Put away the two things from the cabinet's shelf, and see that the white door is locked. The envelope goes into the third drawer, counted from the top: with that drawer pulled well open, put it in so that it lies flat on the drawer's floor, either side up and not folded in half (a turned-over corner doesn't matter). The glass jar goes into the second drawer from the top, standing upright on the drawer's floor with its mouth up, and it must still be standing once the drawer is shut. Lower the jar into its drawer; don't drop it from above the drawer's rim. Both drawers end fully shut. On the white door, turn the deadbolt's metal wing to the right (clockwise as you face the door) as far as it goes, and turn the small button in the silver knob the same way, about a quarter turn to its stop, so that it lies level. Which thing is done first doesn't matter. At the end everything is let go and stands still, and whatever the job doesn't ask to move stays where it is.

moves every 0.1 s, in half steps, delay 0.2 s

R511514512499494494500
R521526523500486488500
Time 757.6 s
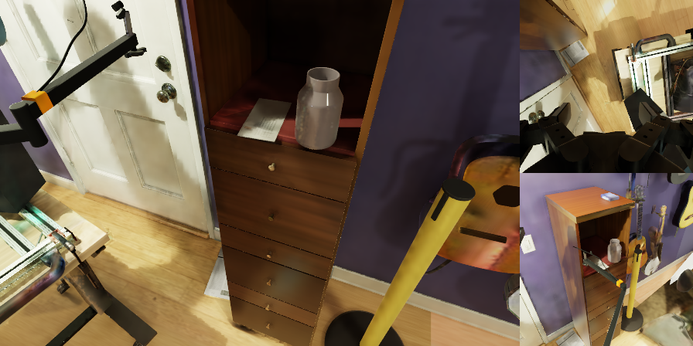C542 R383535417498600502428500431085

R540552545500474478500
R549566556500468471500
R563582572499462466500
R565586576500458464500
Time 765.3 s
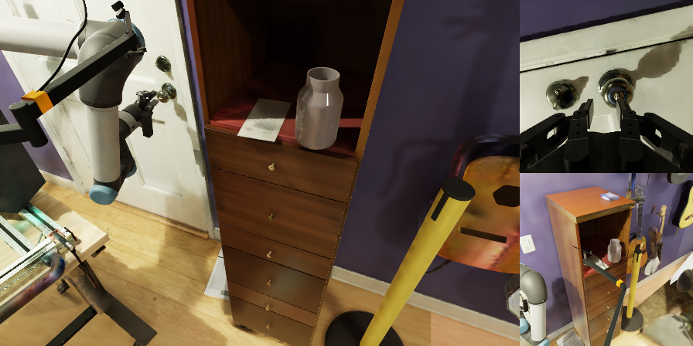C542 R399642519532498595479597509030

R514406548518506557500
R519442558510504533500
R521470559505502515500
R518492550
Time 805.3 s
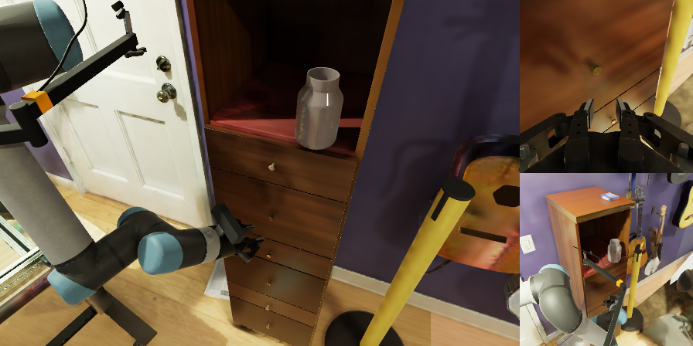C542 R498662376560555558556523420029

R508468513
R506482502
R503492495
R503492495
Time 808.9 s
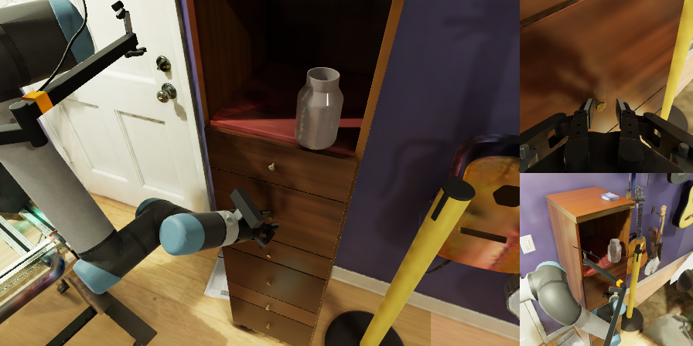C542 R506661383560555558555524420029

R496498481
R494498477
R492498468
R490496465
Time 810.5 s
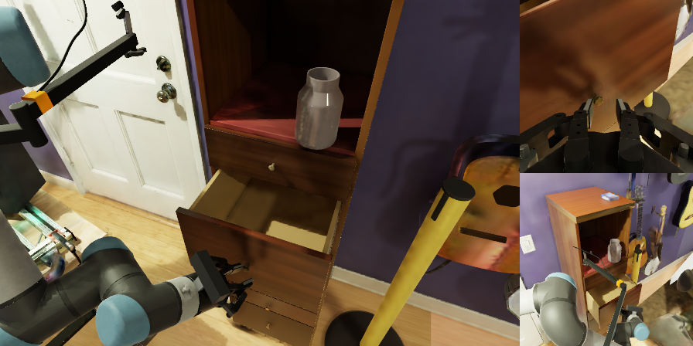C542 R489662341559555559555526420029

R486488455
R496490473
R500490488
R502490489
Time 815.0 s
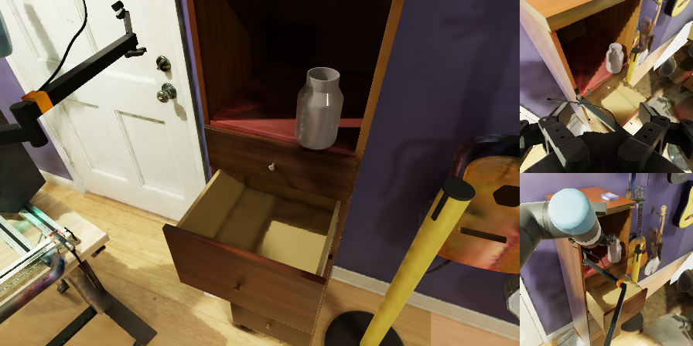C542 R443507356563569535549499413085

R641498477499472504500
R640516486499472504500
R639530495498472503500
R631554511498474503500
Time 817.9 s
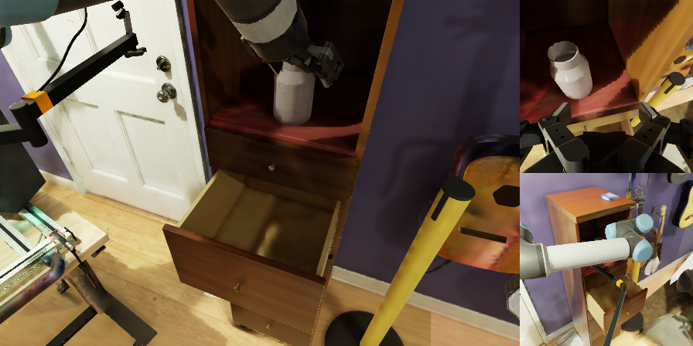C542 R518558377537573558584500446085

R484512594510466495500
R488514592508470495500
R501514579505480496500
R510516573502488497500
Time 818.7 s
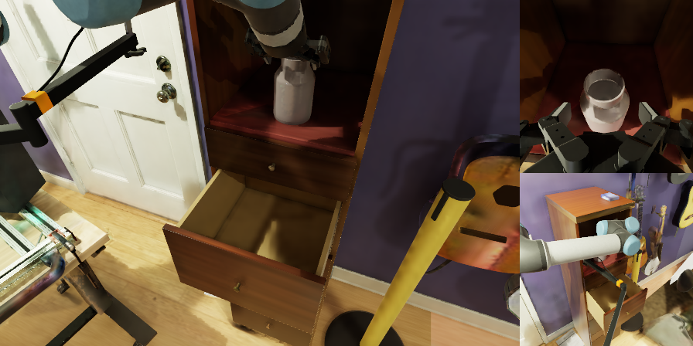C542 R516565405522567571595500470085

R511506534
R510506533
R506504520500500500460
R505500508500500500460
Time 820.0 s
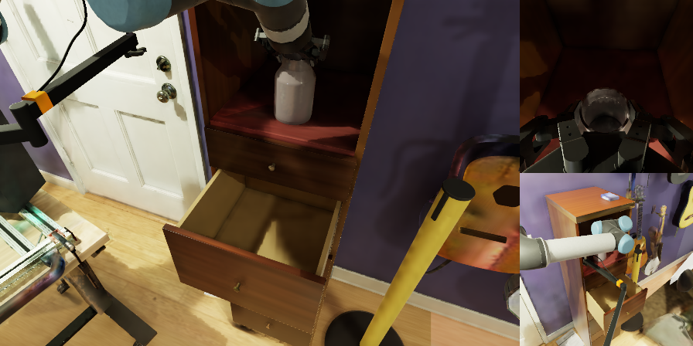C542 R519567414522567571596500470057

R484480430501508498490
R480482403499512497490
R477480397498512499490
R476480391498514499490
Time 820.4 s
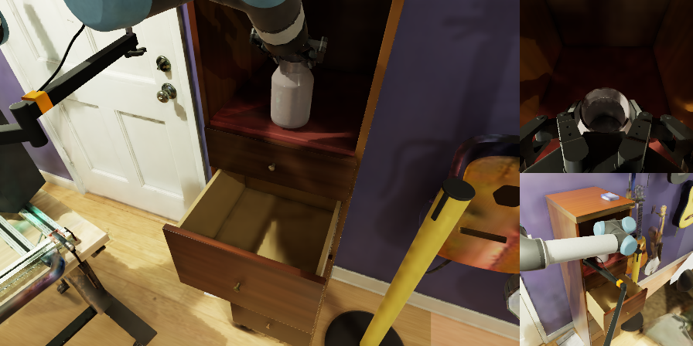C542 R517565406524567571594501467057

R474480390499512497490
R474480393499512497490
R474480397499512497490
R481482416498510499490
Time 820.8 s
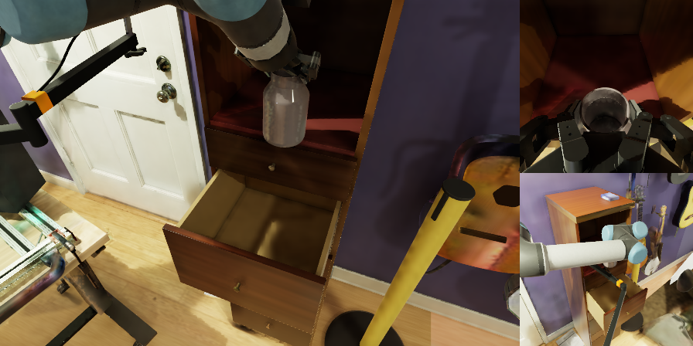C542 R512564387529567569592501460057

R486482434499506497490
R492484464
R496490483
R499492497
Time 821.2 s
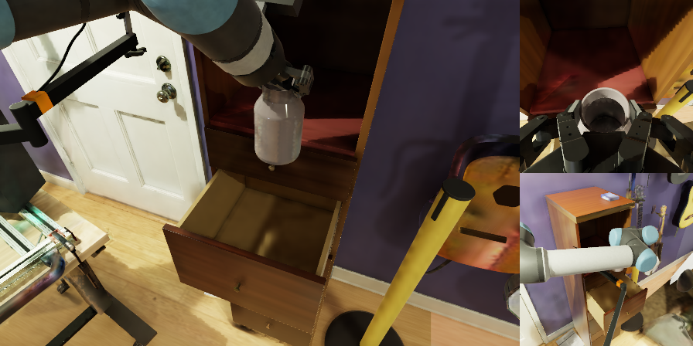C542 R509562373533567567589501455057

R499492497
R499492497
R502490497
R501492498
R501494498
hold
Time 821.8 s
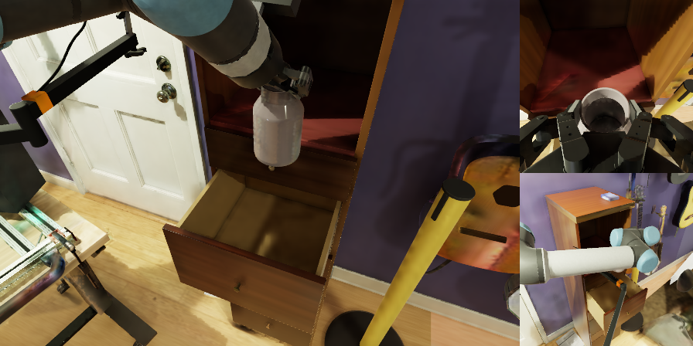C542 R509562372533567567589501455057

hold
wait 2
R494478491500504500490
R488458482500506500490
R479422467500512500490
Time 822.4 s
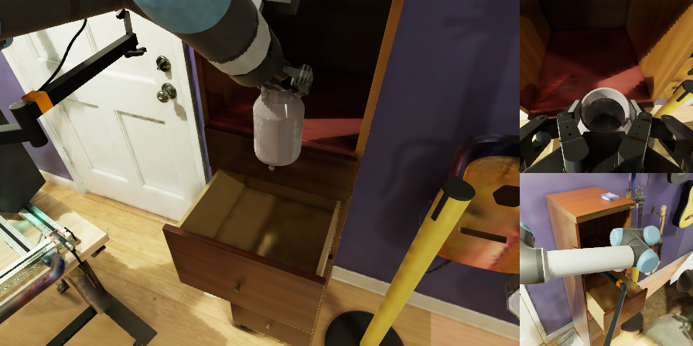C542 R508561372534566567589500455057

R473402456500514500490
R467378448500518500490
R466374447500518500490
R464368445500520500490
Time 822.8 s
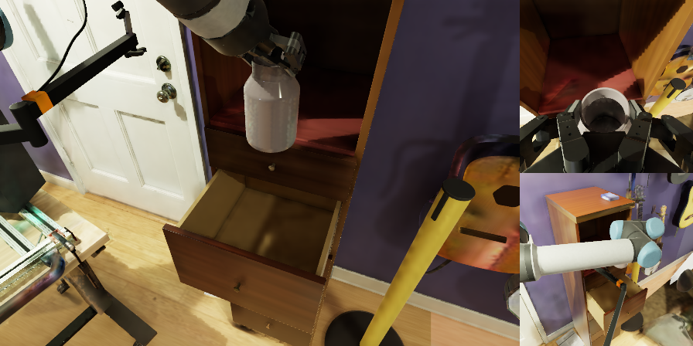C542 R505547365538566564586500448057

R465368444500518500490
R459368445500520500490
R455370449500520500490
R436376459500522500490
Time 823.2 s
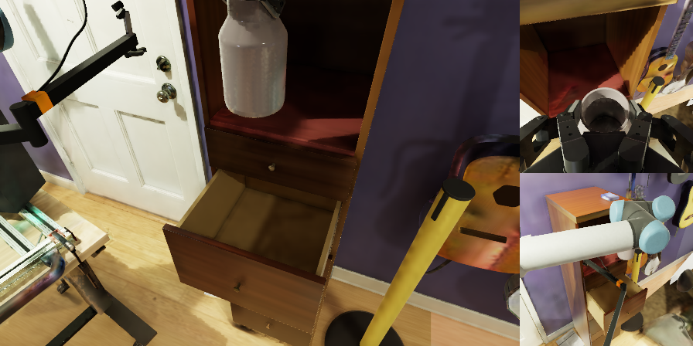C542 R498523355546566559579500439057

R424382467500524500490
R400400485500526500490
R387414498500526500490
R371438514500526500490
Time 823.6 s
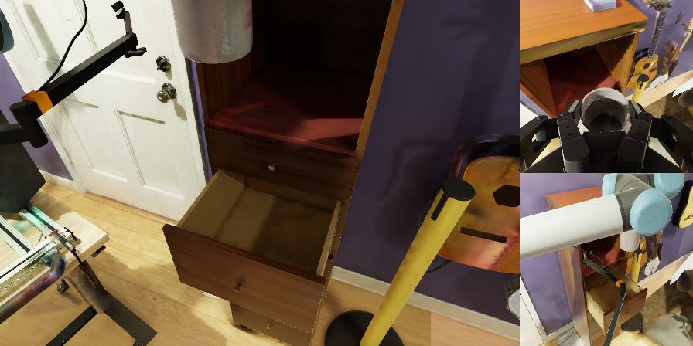C542 R484499347555566551568500426057

R366452523499526502490
R362470532499526502490
R362476536500524500490
R361484538500524500490
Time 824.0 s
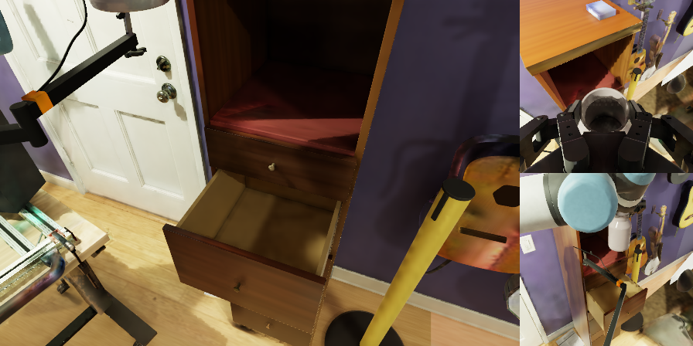C542 R463490350561567542556501417057

R361484538500524500490
R364506536498526499490
R369526536499526497490
R397572531501526496490
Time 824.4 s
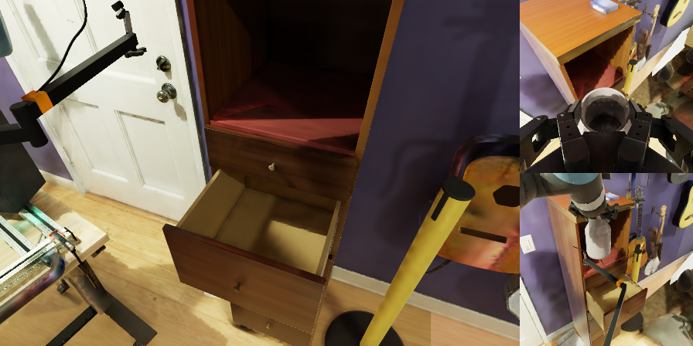C542 R437487357567567532543500410057

R422602525501526496490
R461634513502522494490
R483640508502518494490
R501646503502514494490
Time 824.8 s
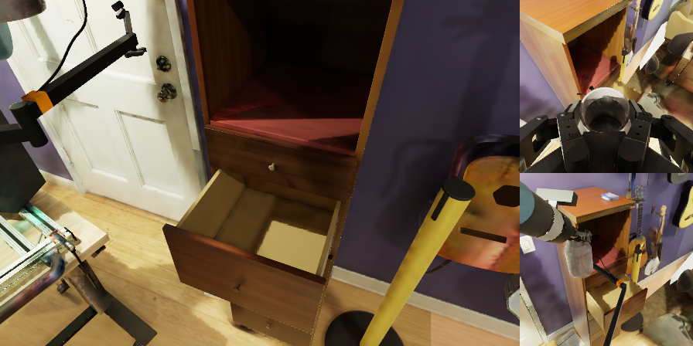C542 R419500362573565520527499404057

R502646504502514494490
R503646502502514494490
R505650503504514493490
R503650502503514495490
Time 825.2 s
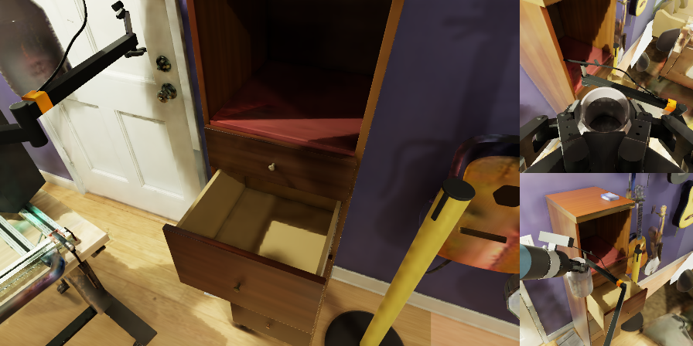C542 R418526363578561513518498402057

R505650503503514495490
R504650505502514494490
R504650505503514492490
R507648512503514492490
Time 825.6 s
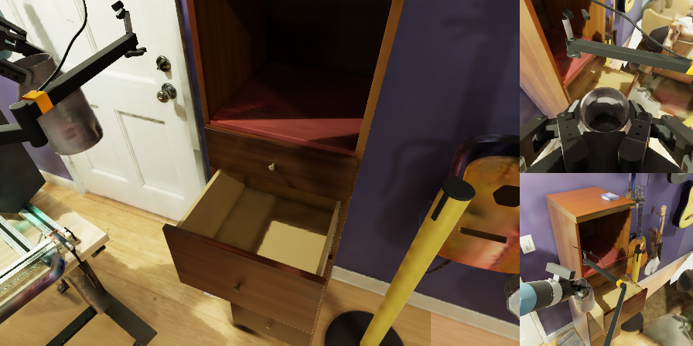C542 R419553363581558506508499400057

R513646516503516495490
R529634533503516495490
R542622546503518492490
R563588568501518491490
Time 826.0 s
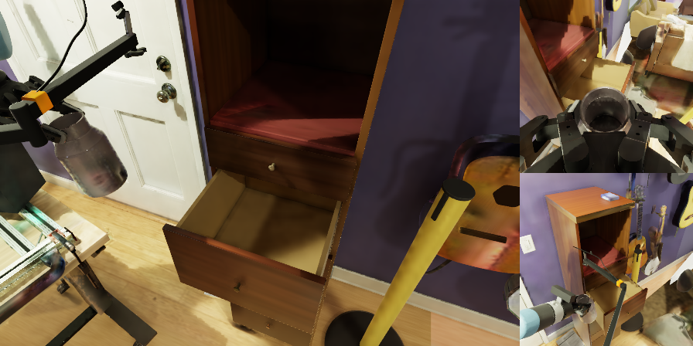C542 R421582365584553497497499400057

R576562578501518491490
R595534571502516494490
R602528557502514494490
R612520523502510497490
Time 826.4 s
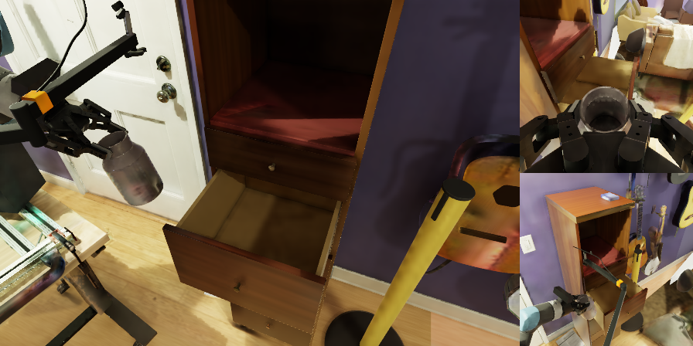C542 R432593376587549488487499401057

R613518499501508498490
R613512476
R611512472
R609516468501502503490
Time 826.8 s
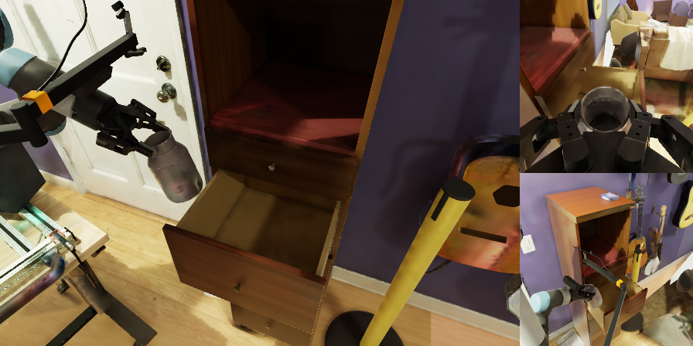C542 R453596379587547483481500402057

R609520468
R602540471501504506490
R594556473503502509490
R580578480505502515490
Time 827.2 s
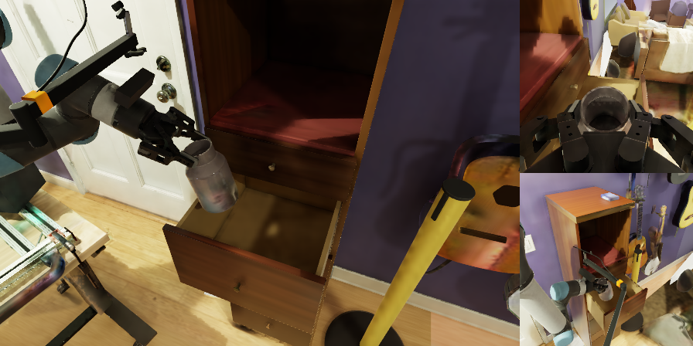C542 R473598373586547482480500402057

R571584482505500518490
R566590483502500518490
R567590482502500518490
R559592486504500517490
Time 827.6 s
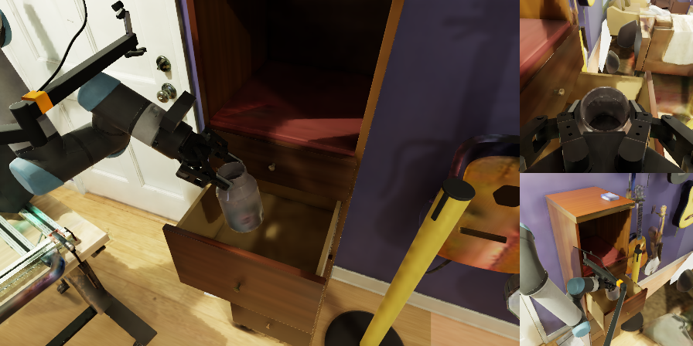C542 R490611368581556482479500402057

R553594489505500515490
R540596493502500511490
R535596494502500508490
R525596498502500508490
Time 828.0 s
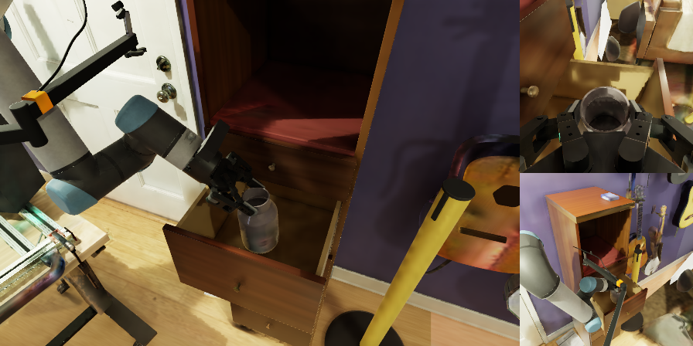C542 R500624365577562483479500402057

R523594498502500508490
R520588499500500507490
R519582500
R511562502502500504490
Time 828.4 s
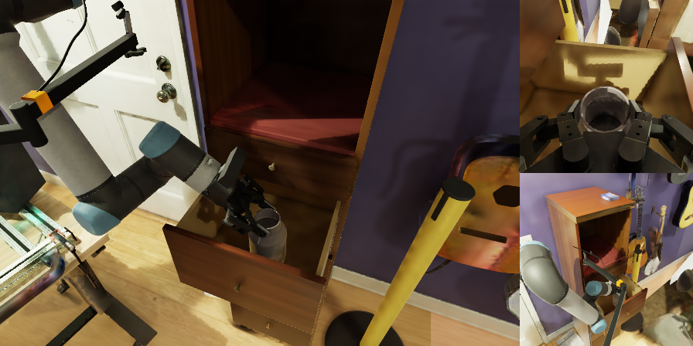C542 R505640363574565484479500402057

R502546504
R497534505
R497534505
R498524503
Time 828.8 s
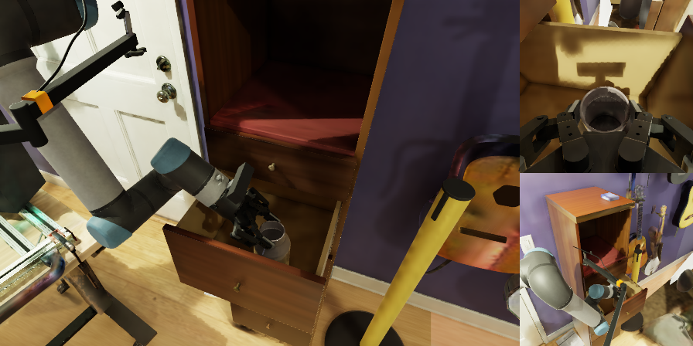C542 R508649363573567484479500402057

R498516503
R498510503
R497510505
R497510505
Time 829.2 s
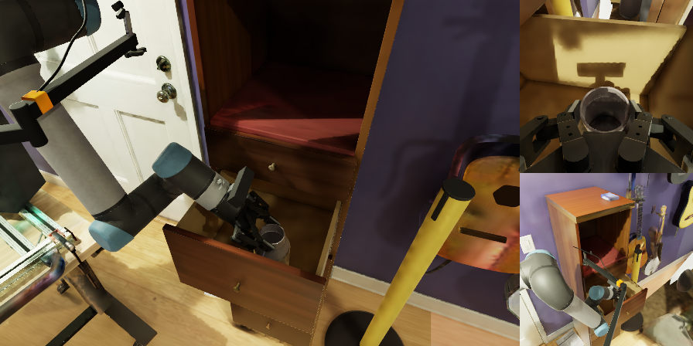C542 R508651363573567485479500402057

R498508503
R497506501
hold
hold
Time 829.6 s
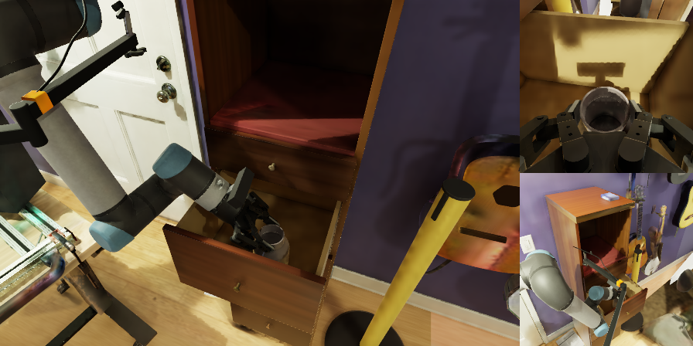C542 R507652363573567485479500402057

hold
R500500500500500500519
R500500500500500500519
R489486502500500500519
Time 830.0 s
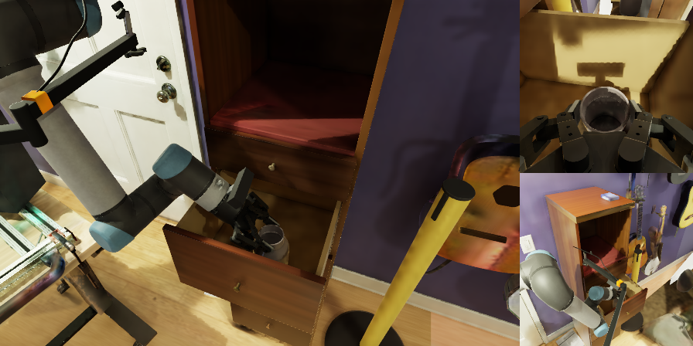C542 R507652363573567485479500402057

R478474505500500500513
R467456507
R462446507
R445426512498500496500
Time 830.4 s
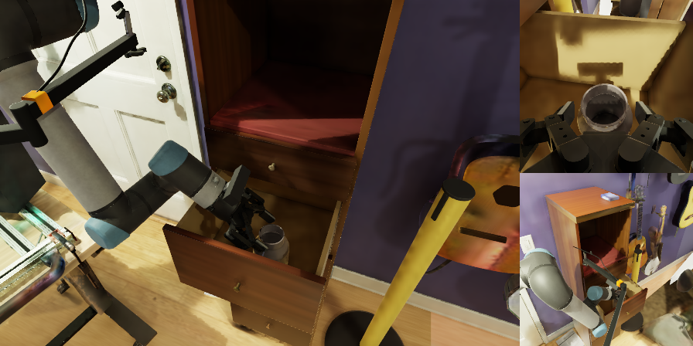C542 R504650364572567485479501402076

R432414516497498493500
R424406517498496492500
R424404517498496492500
R413412501498494492460
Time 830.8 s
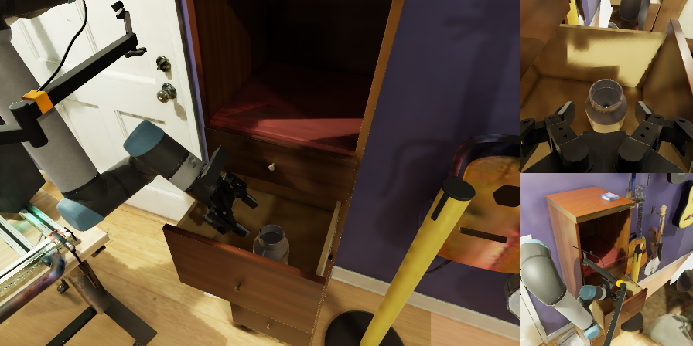C542 R492637368574565485480500402076

R402422486497492491460
R394452450499486490460
R395476427498484492460
R396496406498482492460
